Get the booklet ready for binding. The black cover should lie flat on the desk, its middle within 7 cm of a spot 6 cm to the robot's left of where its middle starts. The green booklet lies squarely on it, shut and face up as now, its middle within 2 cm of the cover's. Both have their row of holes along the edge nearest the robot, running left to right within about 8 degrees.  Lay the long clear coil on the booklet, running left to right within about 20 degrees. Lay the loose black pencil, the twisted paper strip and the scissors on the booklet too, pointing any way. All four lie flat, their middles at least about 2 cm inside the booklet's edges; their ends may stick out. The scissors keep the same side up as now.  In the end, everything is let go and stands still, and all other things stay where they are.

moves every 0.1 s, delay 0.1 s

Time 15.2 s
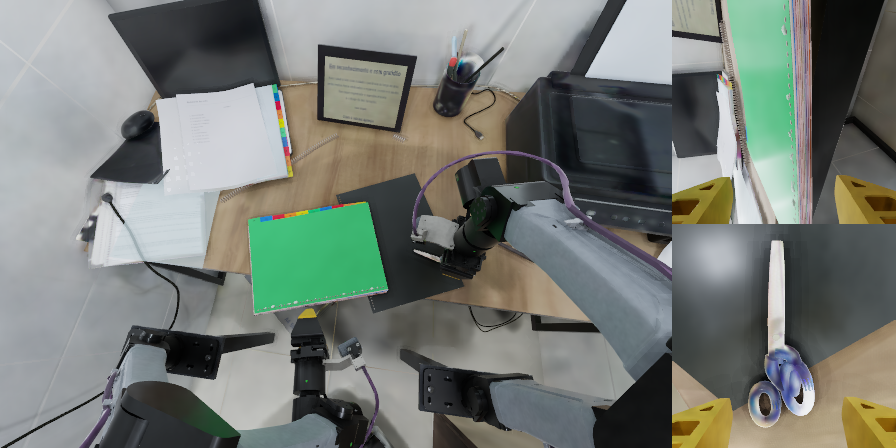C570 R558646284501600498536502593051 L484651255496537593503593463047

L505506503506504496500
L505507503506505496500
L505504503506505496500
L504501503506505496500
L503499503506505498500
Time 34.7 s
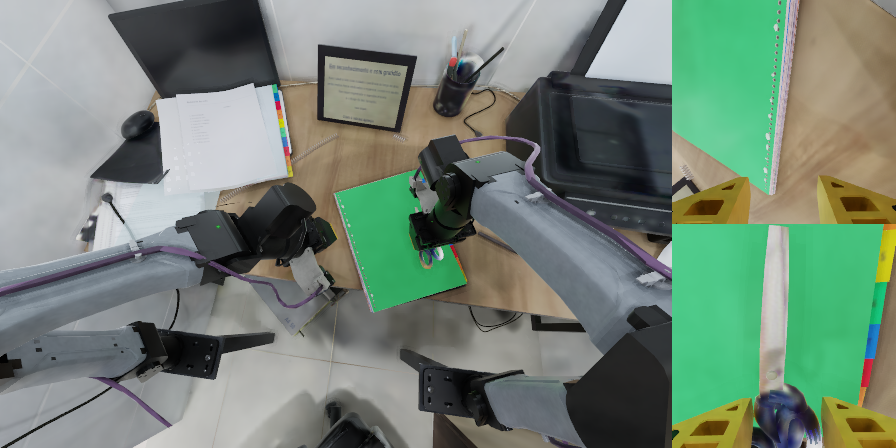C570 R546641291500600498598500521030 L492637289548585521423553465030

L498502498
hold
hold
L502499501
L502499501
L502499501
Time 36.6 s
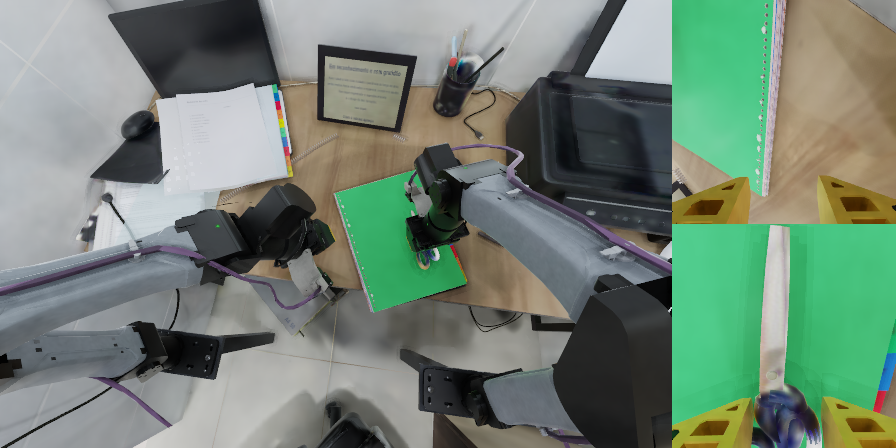C570 R546649293500600497597500524030 L491637288547586520421551465030

R502511506
R502511506
R502510506
R502507506
R502505506
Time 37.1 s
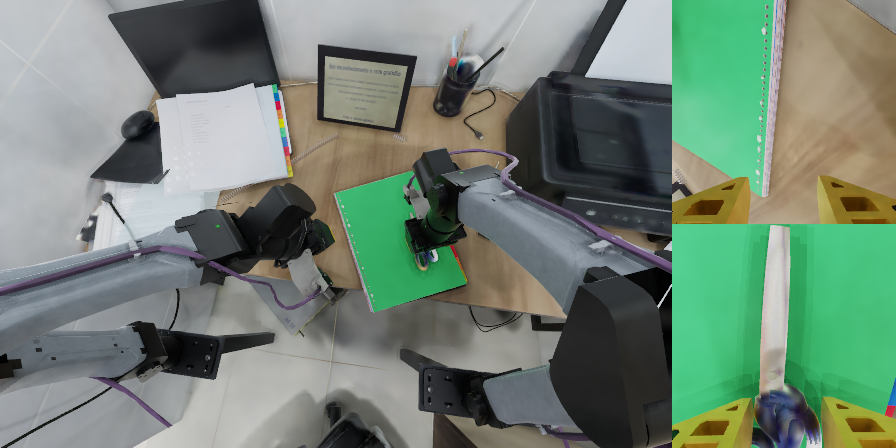C570 R546652293500600497597500525030 L491637288547586520421551465030

R502504505
R502504504
R502503504
R502503503
R501502502
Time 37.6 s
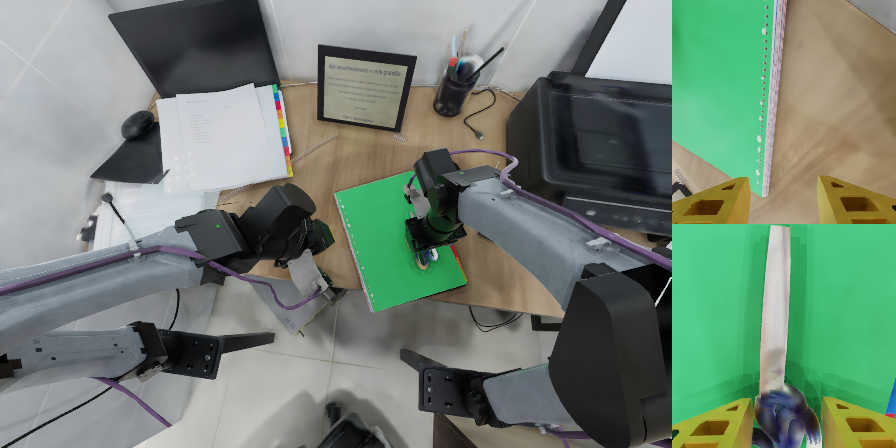C570 R546652294500600498597500525030 L491637288547586520421551465030

hold
hold
hold
hold
R499500499499500500514
R499500499499500500513
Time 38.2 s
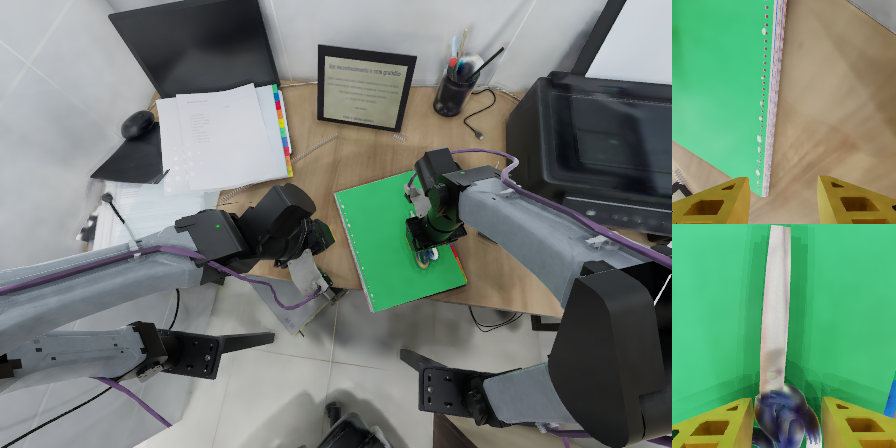C570 R546653294500600499597500525030 L491637288547586520421551465030

R500500500499500500512
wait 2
R500498500
R500488500
R500478500
R500463509502500502506
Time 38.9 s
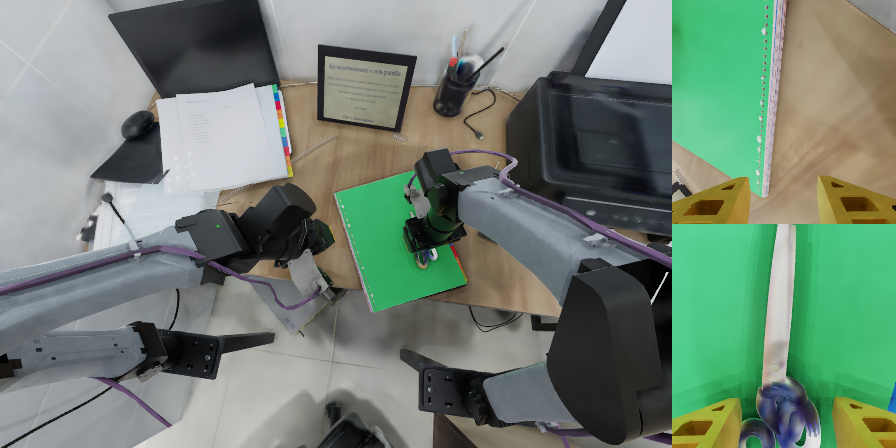C570 R546653294500600498597500525042 L491637288547586520421551465030

R500450518504501504506
R502457530506501507516
R501469535507501509513
R500484529505500509507
R498494531503499510514
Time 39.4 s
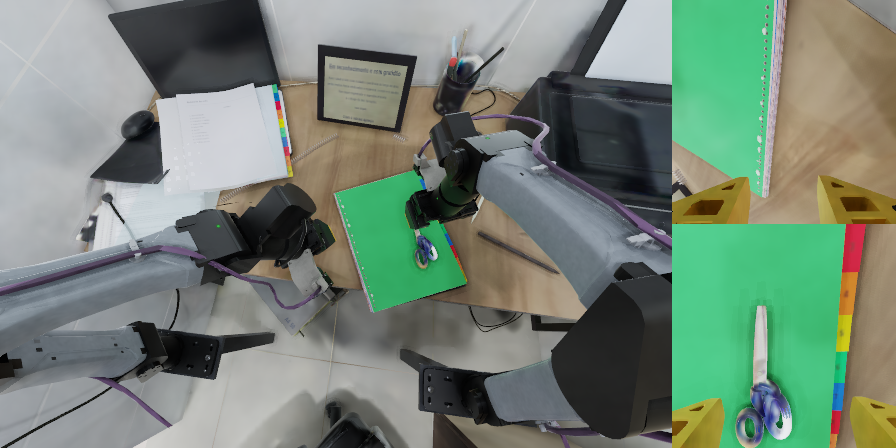C570 R548640305496600506597503523060 L491637288547586520421551465030

R496497535504499511513
R495494536506499511507
R495492540508499512514
R494492546510499513514
R494493544510499512507
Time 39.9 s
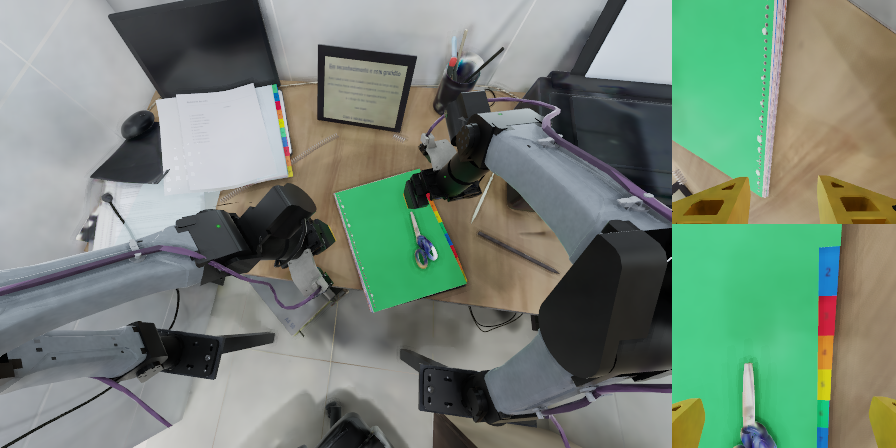C570 R549641317486599509597512522083 L491637288547586520421551465030

R494502540509499511506
R494507535509499510506
R493506529508499508500
R493508523507499506500
R493507519507499505500
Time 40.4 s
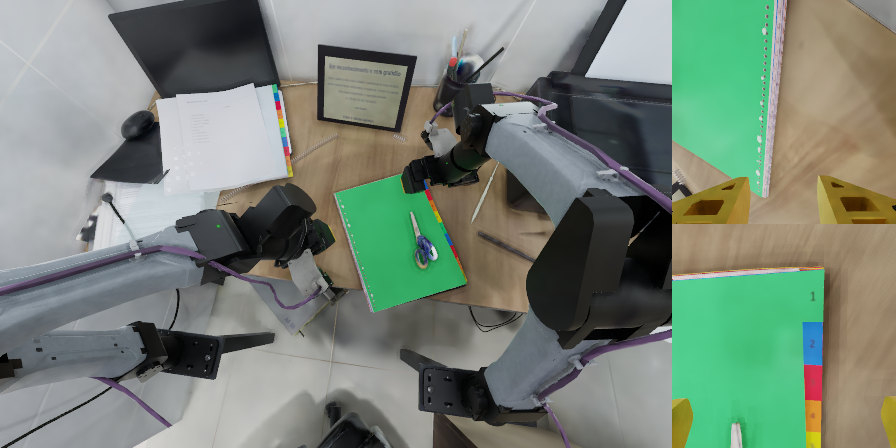C570 R550646326478597513596519522092 L491637288547586520421551465030

R494507517507498504500
R495506514506499504500
R495507510505499503500
R495509507503499503500
R496511505503499503500
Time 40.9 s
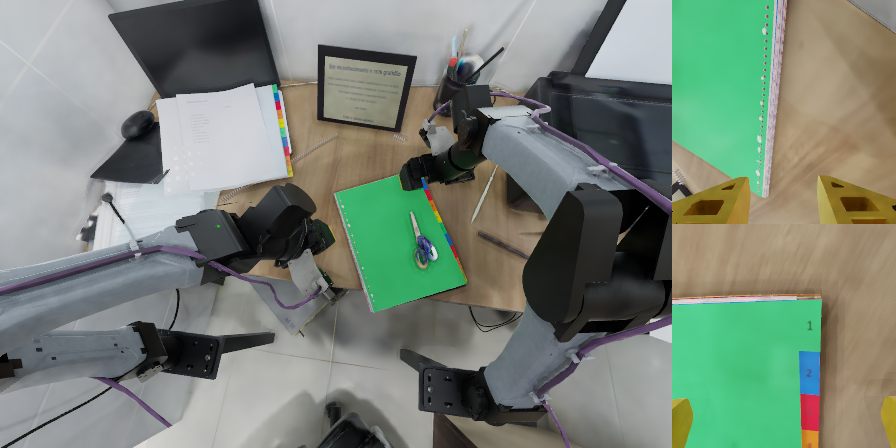C570 R549648330476596517595520523092 L491637288547586520421551465030

R496512505502499503500
R496513504502499503500
R496512505502499503500
R496509504502499503500
R496506505503499503500
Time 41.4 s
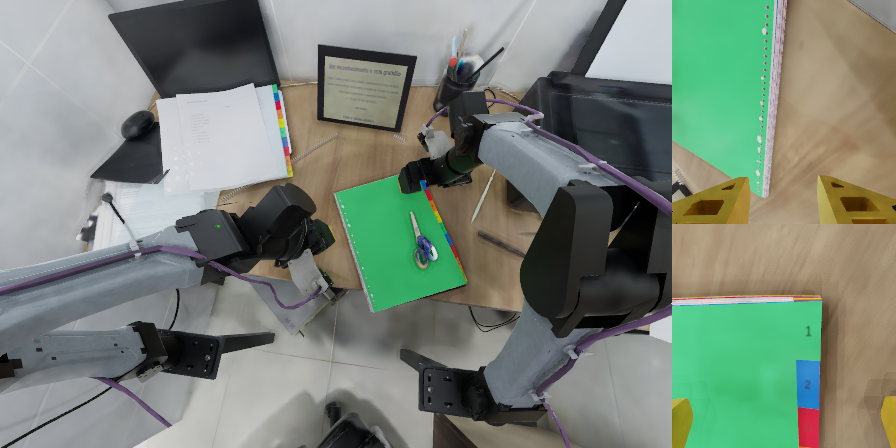C570 R549651330476596517595520523092 L491637288547586520421551465030

R496504504503499503500
R496503504503499503500
R496502504502499503500
R496501504502499503500
R497501503502500502500
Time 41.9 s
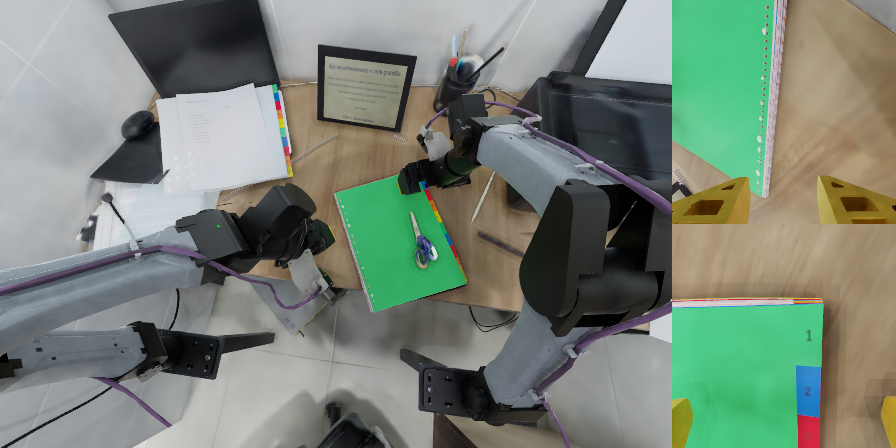C570 R549652330475595518595520524092 L491637288547586520421551465030

R497501502
R499501501
hold
hold
hold
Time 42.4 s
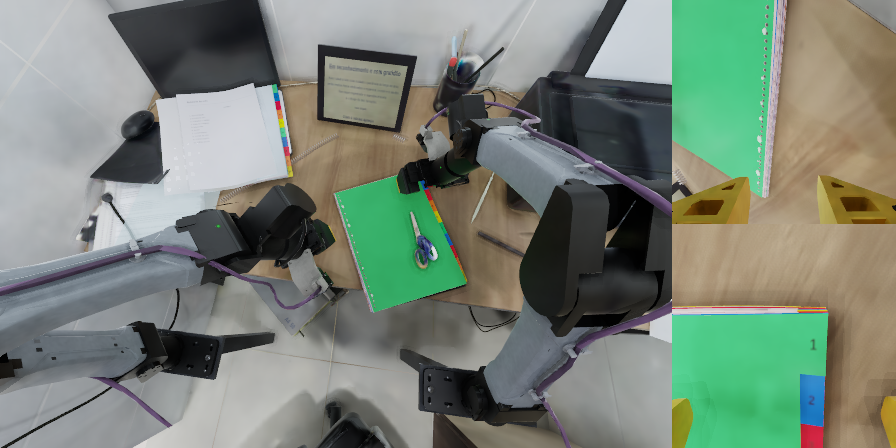C570 R548653331474595519595521524092 L491637288547586520421551465030

hold
R489500497 L491498512498495500500
R478500494 L482496524496491500500
R480500494 L483496521496492500500
R479497495 L477497524494490501500
R482494497 L473499522491490502500
R488494497 L476501516492492503500
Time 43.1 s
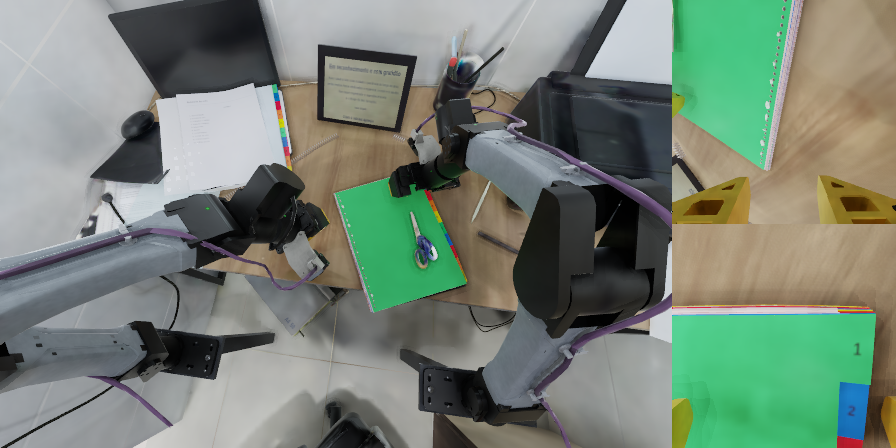C570 R543654330473595518594522524092 L488634297548585523426553458030

R476494495501495500500 L474501518491490503500
R463494492500488500500 L473502516490490503500
R464494492500488500500 L476503513490491503500
R461494491500485500500 L472502518490489503500
R462494492500483500500 L471502519489489503500
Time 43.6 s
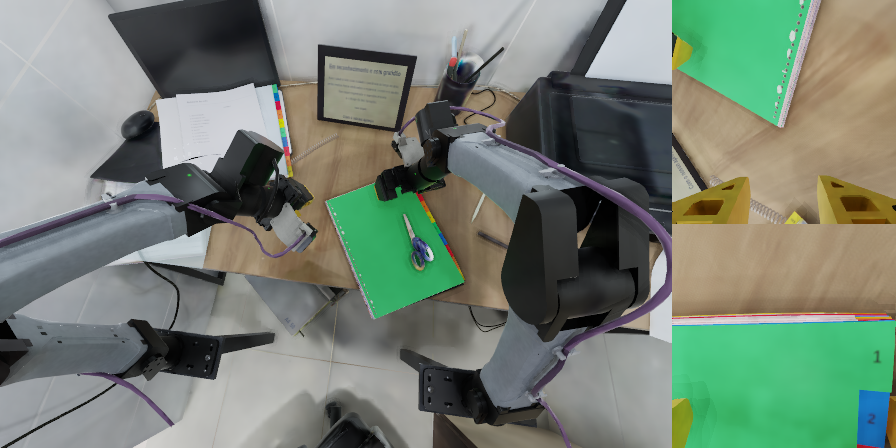C570 R534654328472595517592521532092 L480632308545586525433551447030

R473494495500486500500 L476503513490491502500
R468493492500484500500 L474502515489489502500
R465493488499482500500 L472502515488489502500
R472493489499485500500 L477502511489490502500
R467494486498483500500 L473502514489489502500
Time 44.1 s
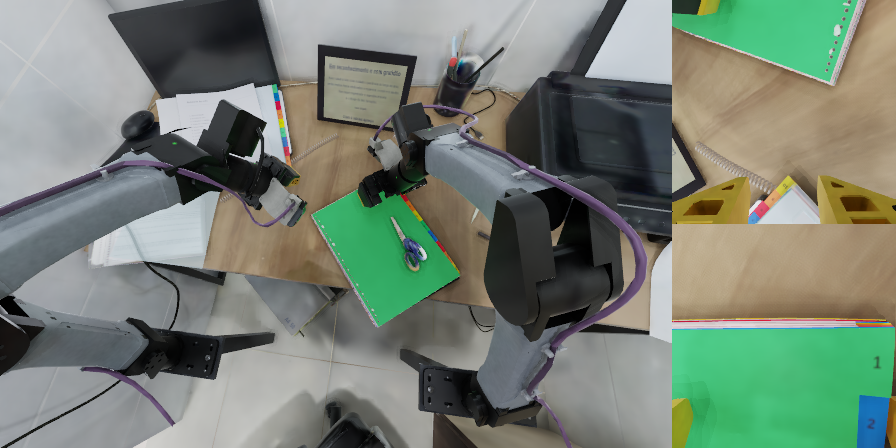C570 R523654327470594514586520547092 L473630319542587526440548436030

R466494482498482500500 L472502514487488502500
R473494486498485500500 L477503510488490502500
R469494481498483500500 L474503513487488502505
R467494478498482500500 L473504513486487501505
R464495474498479500500 L473506519485484501500
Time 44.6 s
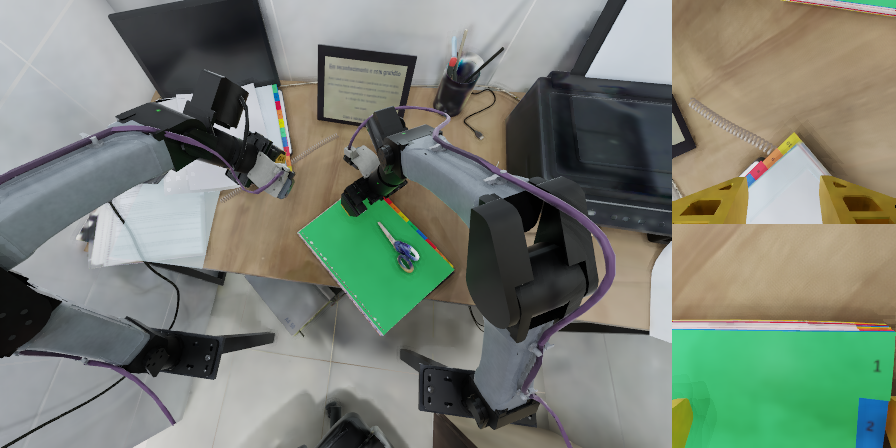C570 R513654323468594508576520562092 L466628329539589526448544427033

R461495469498477500500 L473507522485482501500
R462495466497476500500 L479511518484482501500
R464494465497477500500 L485513515483482501500
R467494464497477500500 L489515509484482500500
R469494463498477500500 L490515504484481498500
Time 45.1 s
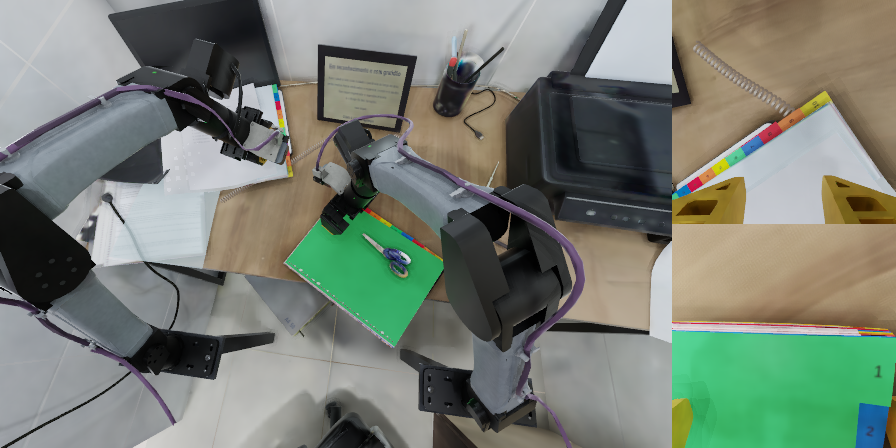C570 R499654313467594500557520580092 L461628343535590525463538415034

R479494472498483500500 L491515498485481497500
R489494481497489500500 L493513499486480496500
R501493496497494499500 L495513499487480495500
R506492507497496499500 L497513500487480494500
R506477508497497499500 L498514500487480494500
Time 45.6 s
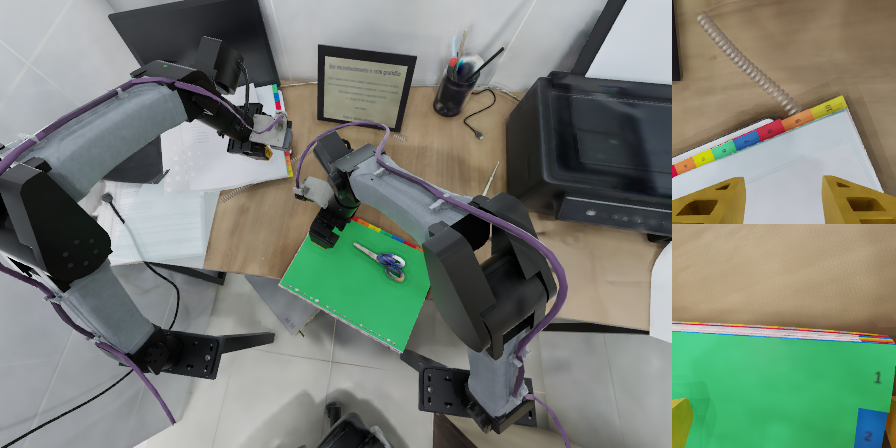C570 R492654307467594495543520588092 L461631347535591523482531407034

R507464506497498499500 L499513503488480493500
R507467499497498499500 L498510502490484495500
R511473481498498496500 L499508503492485495500
R518479464499498492500 L500507504493486495500
R523476457501499490500 L500508504493486495500
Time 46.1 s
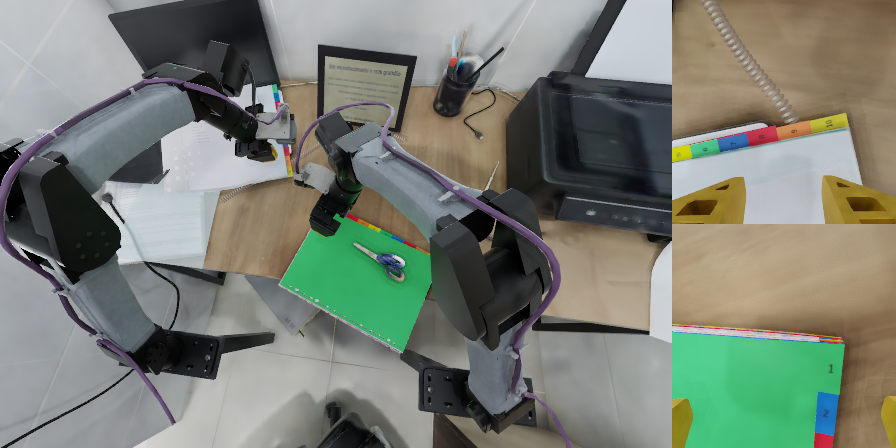C570 R494649310468594493543521588092 L462634348536591521500523403034

R524468457506499490500 L502510505493486495500
R522466460509500490500 L503511505493486495500
R523471463509500489500 L504510505494486495500
R524477466510501488500 L506510505494486494500
R525482466510502488500 L507510505494486494500
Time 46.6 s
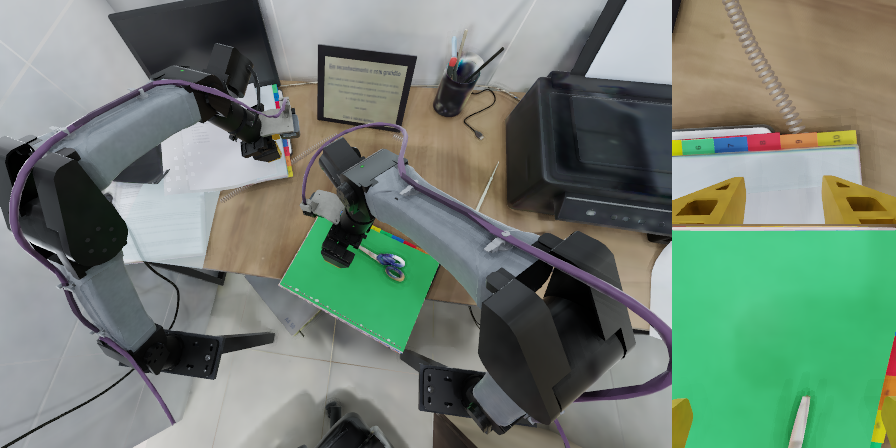C570 R502643293478597494543515589092 L463637350536591522514518403034

R525484466510502488500 L508510504494487494500
R524485467511502489500 L509511504494486494500
R525486468512502489500 L510511504494486494500
R525488470512502489500 L510510504494487494500
R525490470512503489500 L512512503494487495500
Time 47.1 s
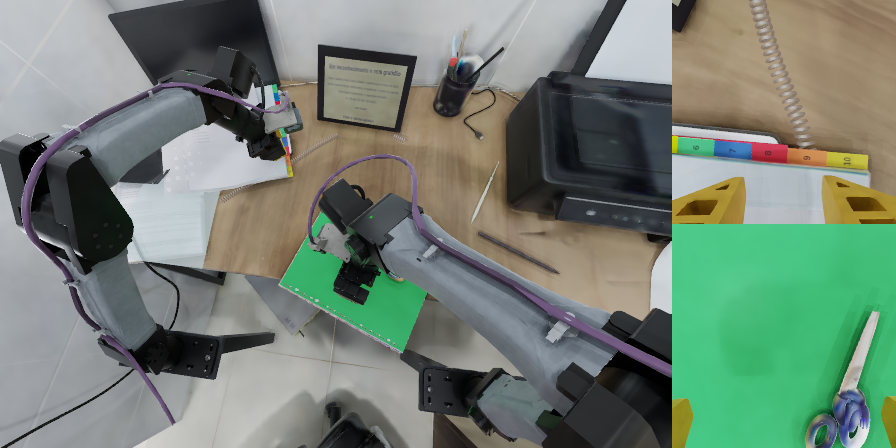C570 R510642276491600499543504590092 L465639353538589524530513405034

R525493470512503489500 L514512503494487495500
R526495471512503489500 L515511503495488495500
R527497471512503489500 L514511503495487495500
R526498472512504490500 L513511504495487495500
R525499474512504490500 L511511504495487495500
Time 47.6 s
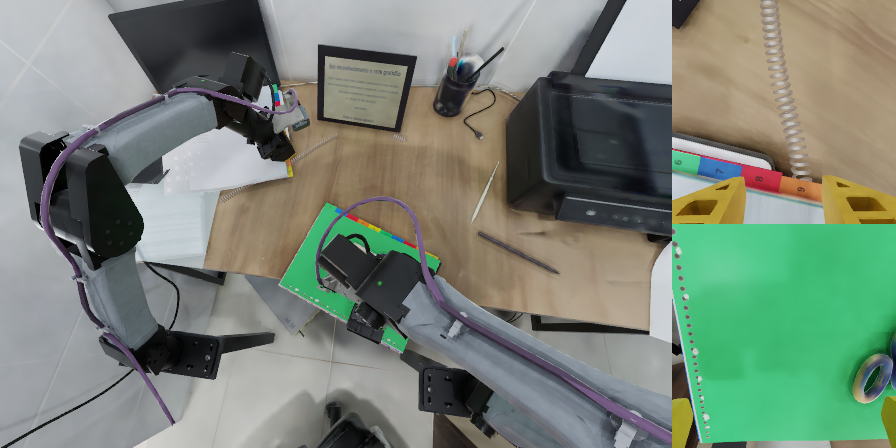C570 R518643261504600507541492591092 L469643354539589525543506410034

R519496485511504493500 L509509503496490496500
R518496489510504493500 L508508502497491497500
R518496491509504494500 L507507502497492497500
R518497489509503493500 L507508501497493498500
R517496490508502494500 L506510501497494498500
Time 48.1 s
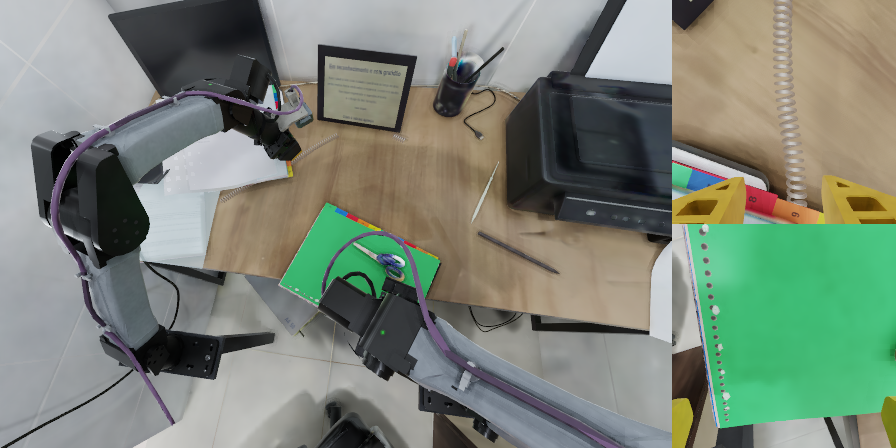C570 R522646252511599513541484590092 L471644356540587527552502415034

R516495493508502495500 L506509500497495499500
R516495495507502495500 L505508500497495499500
R515494496507502495500 L505507500497495499500
R515494496507502495500 L505507501498496499500
R515494496507502495500 L505507501498496499500
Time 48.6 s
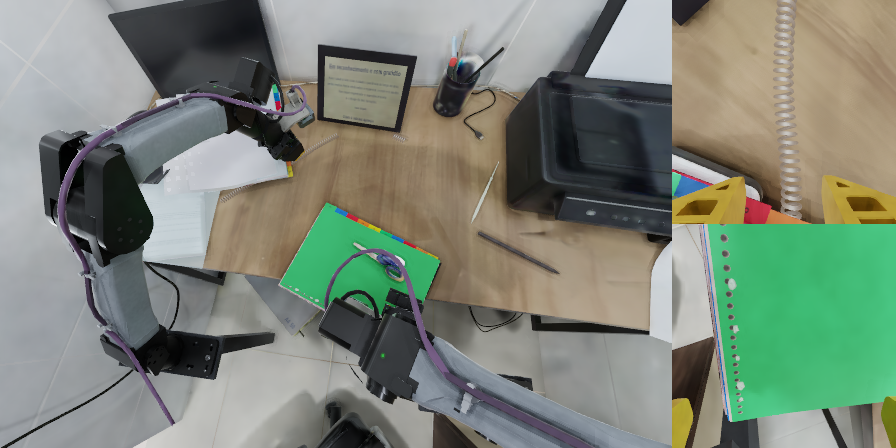C570 R524647248514598515541480589092 L472645356541587527556499417034

R516494497507502495500 L504506501498496499500
R514492499506501496500 L504506500498497500500
R513492501506501496500 L504505500
R512491503506501496500 L503505499
R513491503505500496500 L503506498
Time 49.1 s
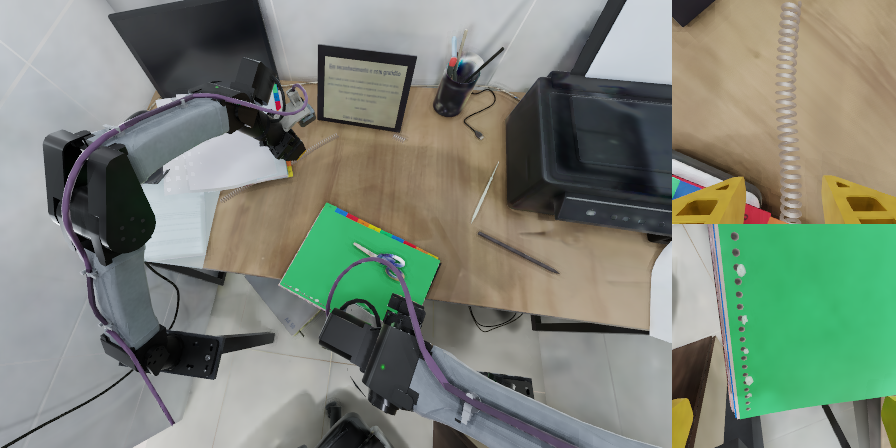C570 R525648246515597517542479588092 L473646356541587527558498418034

R513491503505500496500 L501505499
R513491502505500496500 L500504500
R512493502504500496500 L499502500
R510496500502500496500
R507498500501500497500
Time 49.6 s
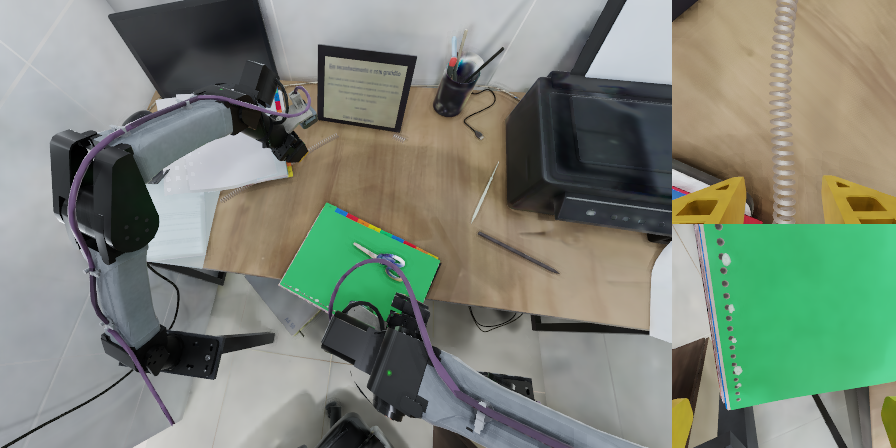C570 R526646247516597520542475587092 L474647356541588526559497419034

R503499500
hold
hold
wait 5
R495509494500504501500 L506510503
R491518488500508500500 L512521506501502500500
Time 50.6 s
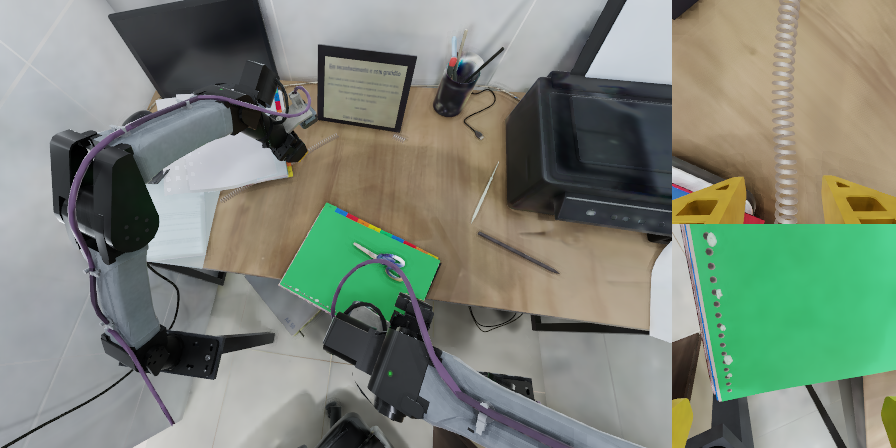C570 R528646247519596521541473587092 L474647356540588526559497419034

R491527490500508500500 L512525507
R492533496500507501500 L510525507
R494524504500505503500 L506519506
R494514509500503505500 L504513508
R495507515500502505500 L504507508
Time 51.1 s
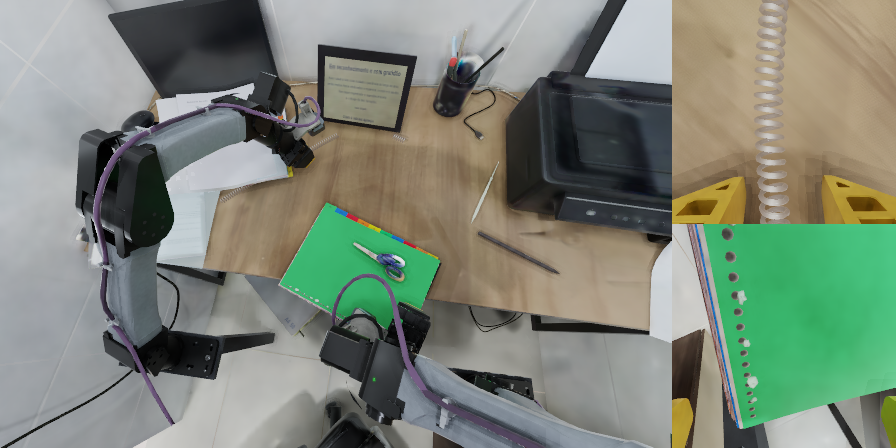C570 R528653244523595520544471585092 L477655357540588525557497418034

R500506519500501503500 L503505506
R509505527499495502500 L502505504500500499494
R514504534500488502500 L501505503500500499494
R514503532500486503500 L501505503
R511500533501481503500 L500505502500500500492
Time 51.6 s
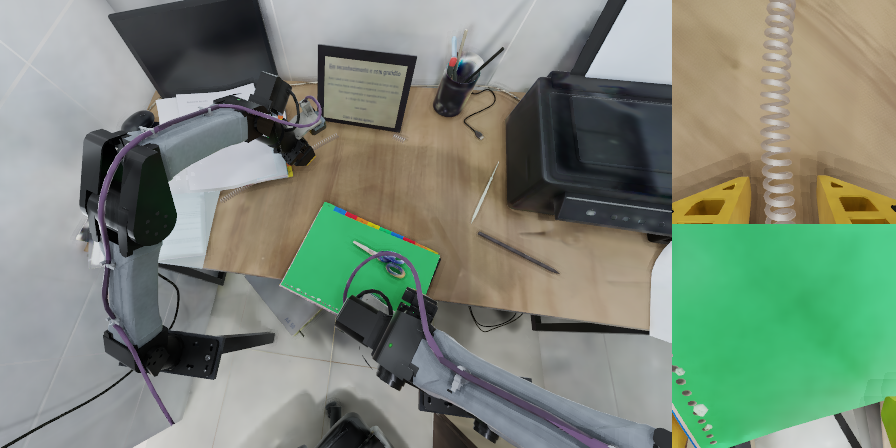C570 R534655251522596518547474584092 L478655358540588526557498418029

R509500536502477502500 L500505502499500500492
R508500538502477502500 L500503501500500500475
R506500536503477502500 L500501500500500500479
R502500533503479503500 L499502498499500500488
R497500524503483503500 L499502498499500500488
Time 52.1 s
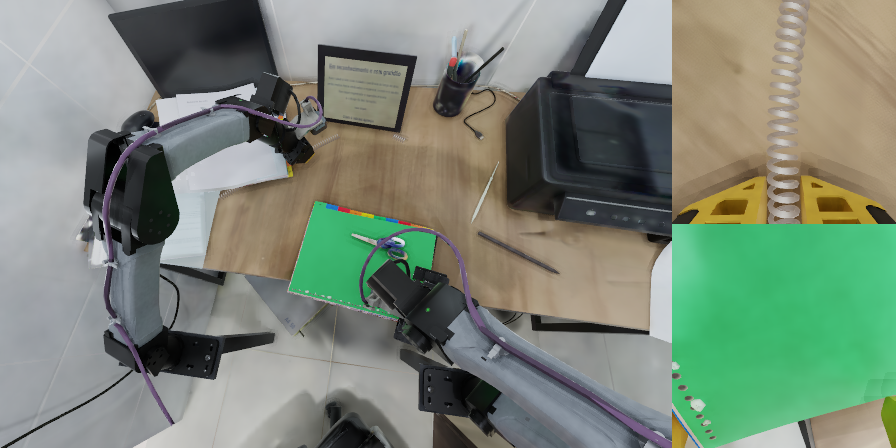C570 R541655261519596519530476592092 L478656359541587527557498418012

R495500522503486504500 L499502498499500500488
R494500521503488504500 L499502498
R495500521503490505500 L499502498
R494500520503491505500 L499502498
R493500520502491505500 L499502498
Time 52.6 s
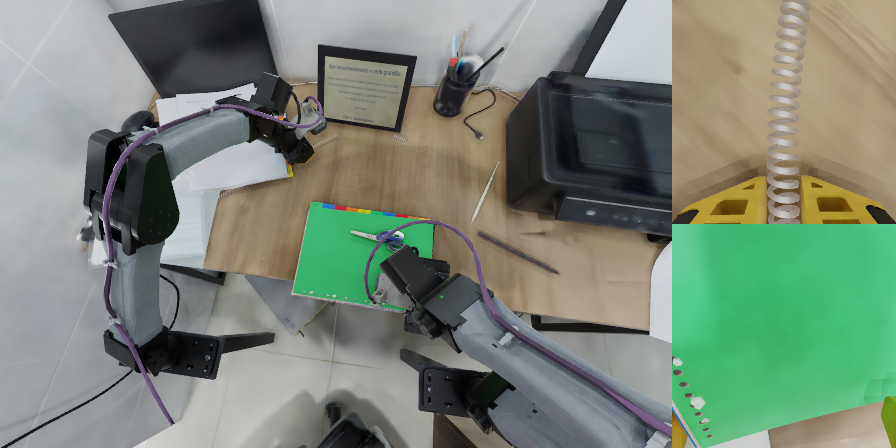C570 R544655266517596522518475595092 L478656359541587527557498418012

R493500520502492505500 L499501498
R493500520502492505500 L499502498
R491500519503493505500 L499501498
R490500517503495505500 L500501498
R489500515503496505500 L500501498
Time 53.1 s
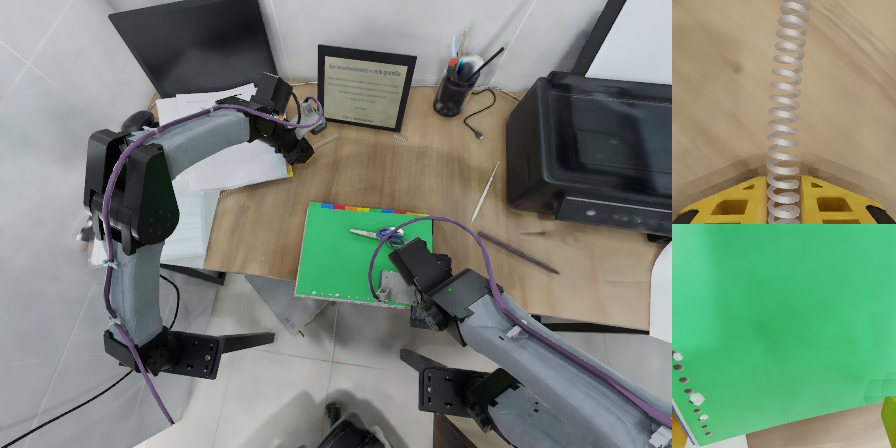C570 R545655269515596522512476596092 L478656359541587527557498418012

R489500515503497505500
R489500514503498505500
R490500514503498505500
R490499513503499505500
R491497512503499504500
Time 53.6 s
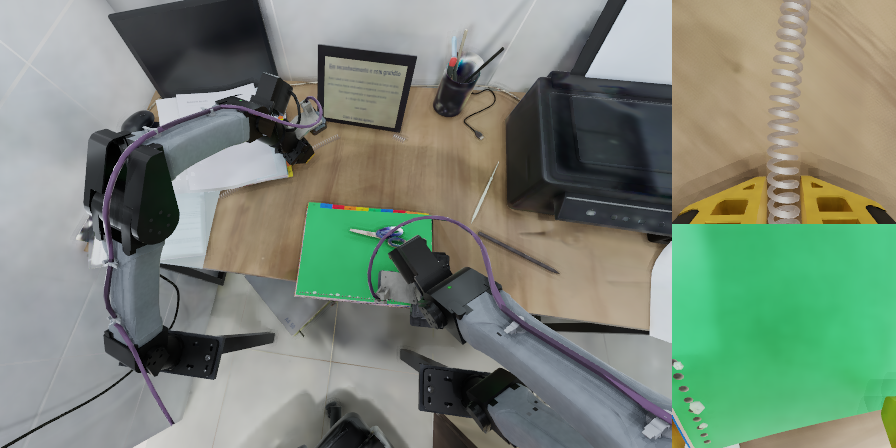C570 R545656270514596523510476597092 L478656359541587527557498418012

R492497509503500503500
R494497507502500502500
R497498504
hold
hold
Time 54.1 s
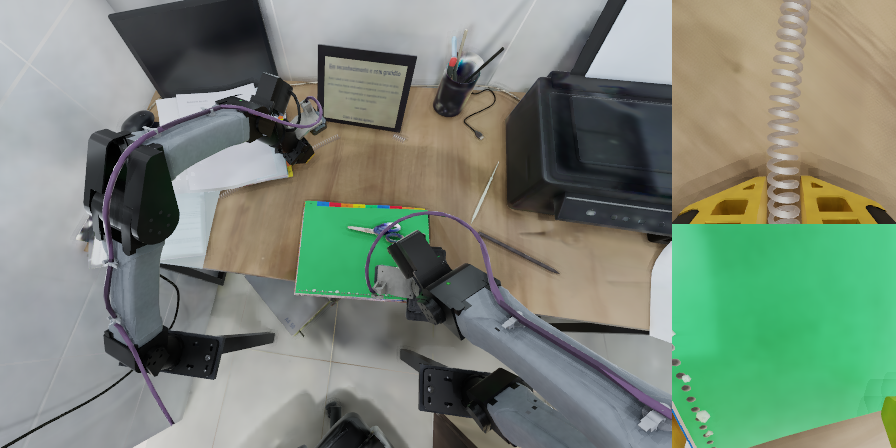C570 R542655273511596525510474596092 L478656359541587527557498418012

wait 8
R500498492 L504500492
R500496485 L508500485
R501481485 L512500478
R502467487 L516499472
R517465494497504500483 L519499470
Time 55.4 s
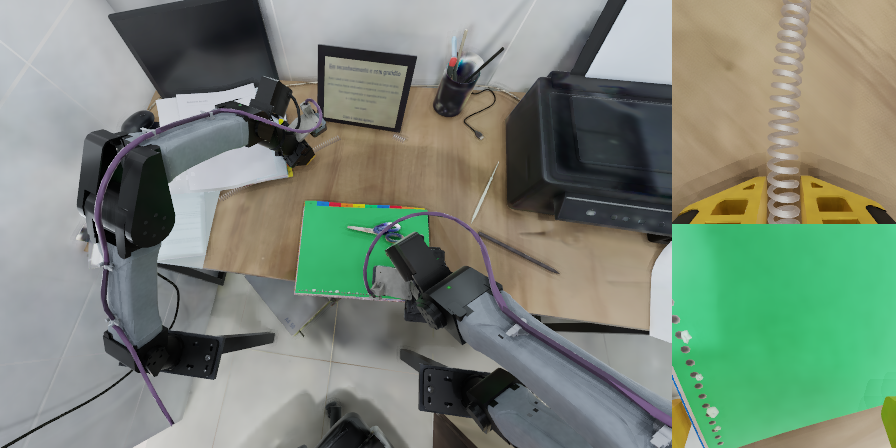C570 R541652272509596527510472595092 L479656357542586528558498418012

R530470501494507500483 L519499470
R532485497491507498491 L513499478
R535490496489506498482 L511499479
R533491497488504500482 L511499478
R527494496489502501490 L509499480
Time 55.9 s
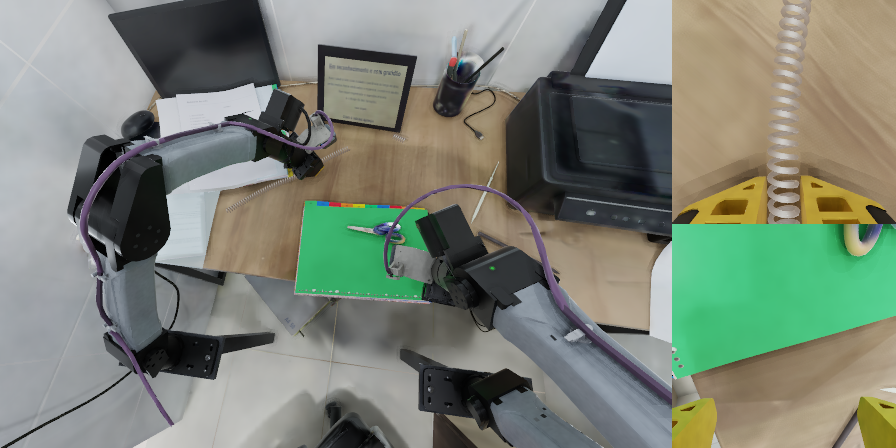C570 R550641278510596526522473594063 L485656349543586527557497418012

R530496499489503501481 L507499484
R529498499488503502481 L503499490
R523499498489502502490 L500499493499499503490
R525501500490503502490 L499484493499499503490
R523503498490503503490 L499469493499500503490
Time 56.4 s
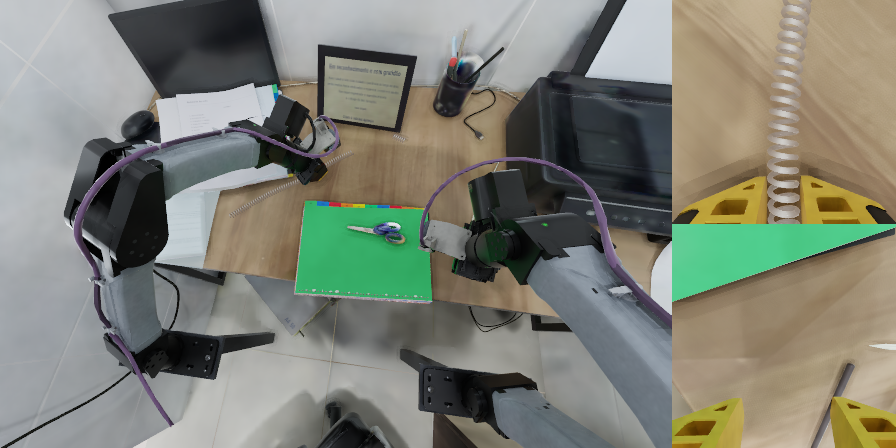C570 R563638283510598518534479592037 L487656346543586527557497418012

R523504499489503504494 L500459494
R525505500490504504500 L505458484501504502490
R522506500490503505500 L512458476504507501490
R521508500490504505500 L518459469507510499490
R513507496491502505500 L515463478508508498490
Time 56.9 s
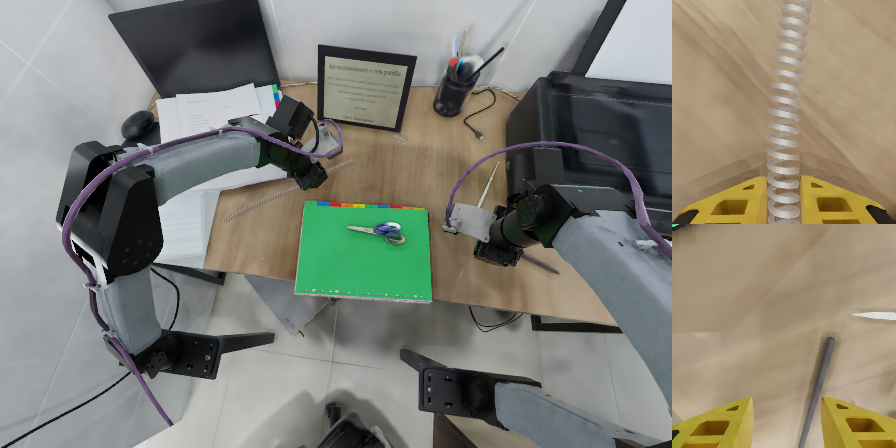C570 R574639289509599512542486589030 L488653337540590519554493416012

R513509495492502505500 L515466479508509497490
R514510495492502505500 L515467480508510497490
R519512499491504505500 L518467474508512496490
R513511497492503505500 L517466483509511496490
R512512497492503505500 L520466480509512495490
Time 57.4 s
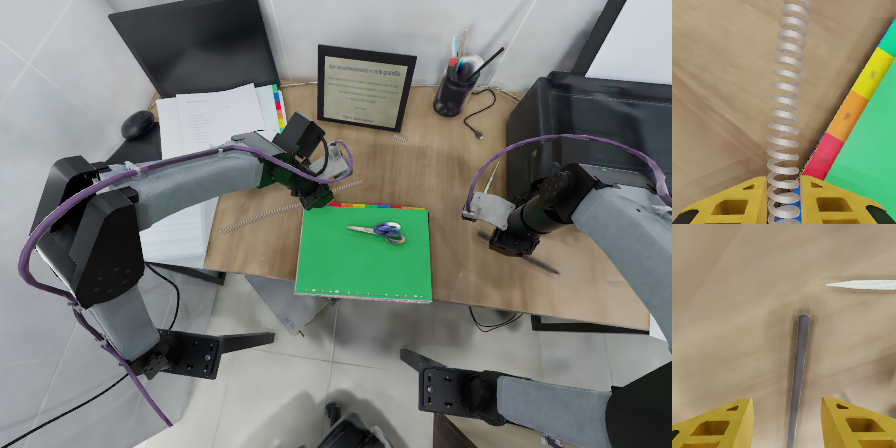C570 R583642293506600507549491586030 L492651322540591513545492411012

R512513497492503506500 L520468478509513495490
R517515500491504506500 L521469471508515495490
R511513495492503505500 L520469480508512494490
R502509490493501505500 L521469479509511493490
R494504487494499504500 L520470477508510493490
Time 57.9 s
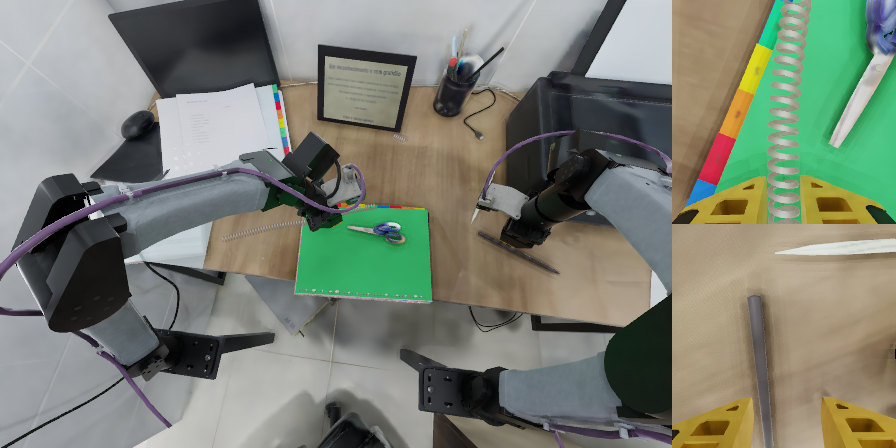C570 R591646297504600503556495583030 L498649309541591507532492406012

R493503488494498504500 L522471472509511493490
R493503488494498504500 L523470483509509492490
R492503488494498504500 L525471483509509492490
R493503488494499503500 L525473483509509491490
R495503491496499502500 L526475476509510491490
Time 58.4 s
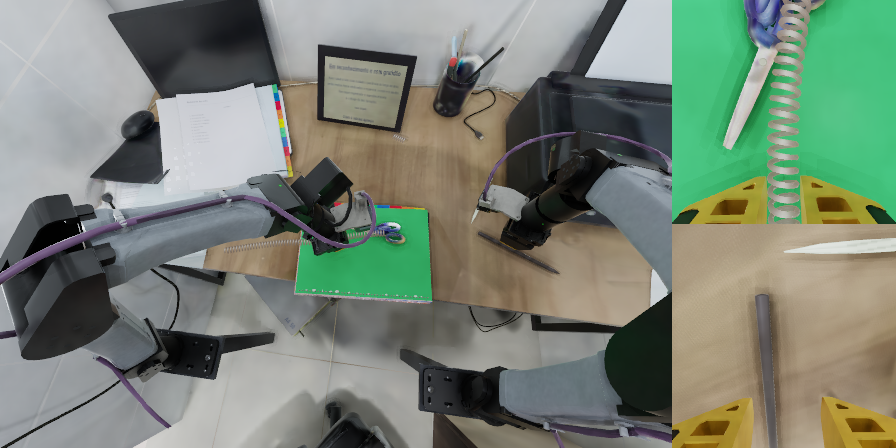C570 R590646296502600501555498583030 L502649295541591501521491403012

R497502494497500501500 L524474483509508491490
R499502496 L527474483509508490490
R499502497 L528474484509508490490
L527475482508508490490
L527475484508508490490
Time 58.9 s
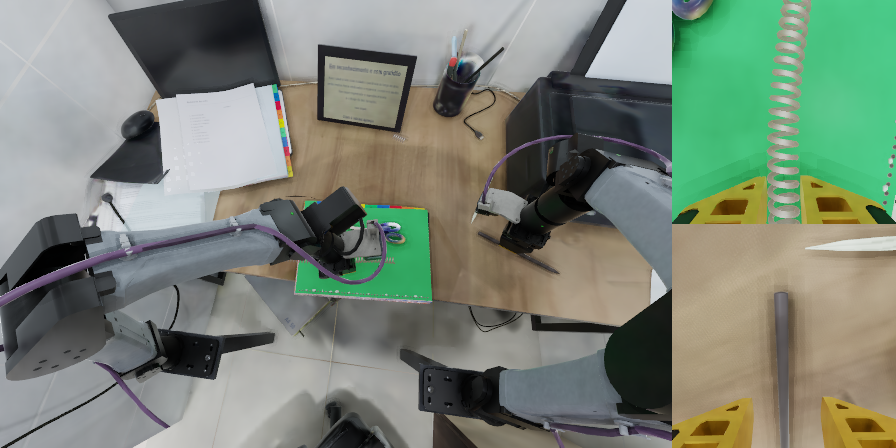C570 R589646294500600498555501584030 L506650281541591496509491401012

L524479491508505490490
L521483498508503490490
L519485502508502490490
L519486505507501490490
L518485506507501491490
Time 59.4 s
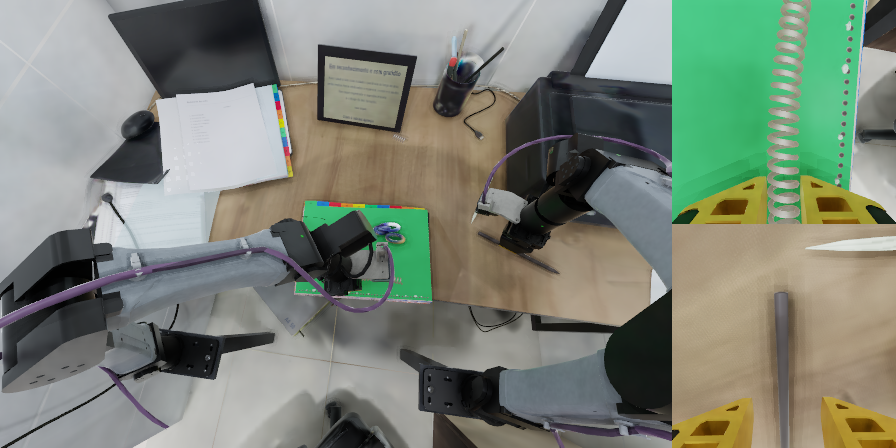C570 R589646294500600498555501584030 L509652273542591493501492400012

L516486507507501492490
L515488508506500493490
L514490509506500493490
L513492510506500493490
L513494510506500493490
